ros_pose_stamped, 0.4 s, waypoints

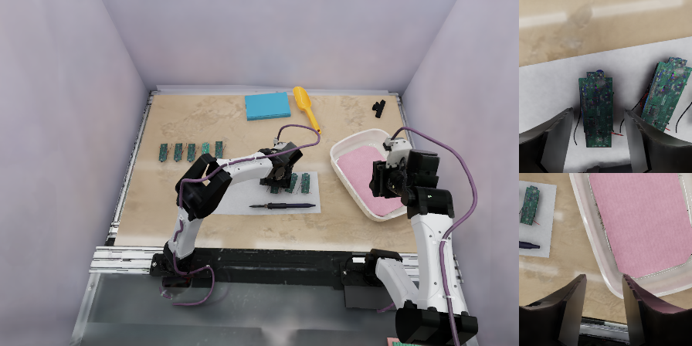R 229 -296 212, 68 13 -72, 19 -98 0, 39. L 312 7 19, 40 -4 -92, -11 -99 -1, 54. Camera -163 24 977, 47 4 -88, 5 -100 -2
right_pose: {position: {x: 0.2289, y: -0.2963, z: 0.2118}, orientation: {x: -0.924, y: -0.087, z: -0.371, w: 0.036}}
right_gripper: {position: 0.0392}
left_pose: {position: {x: 0.3119, y: 0.0068, z: 0.0195}, orientation: {x: 0.977, y: -0.057, z: 0.206, w: 0.007}}
left_gripper: {position: 0.0544}

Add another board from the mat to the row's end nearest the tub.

right_pose: {position: {x: 0.2291, y: -0.2963, z: 0.2120}, orientation: {x: -0.924, y: -0.087, z: -0.372, w: 0.036}}
right_gripper: {position: 0.0402}
left_pose: {position: {x: 0.3120, y: 0.0069, z: 0.0195}, orientation: {x: 0.977, y: -0.060, z: 0.205, w: 0.006}}
left_gripper: {position: 0.0143}
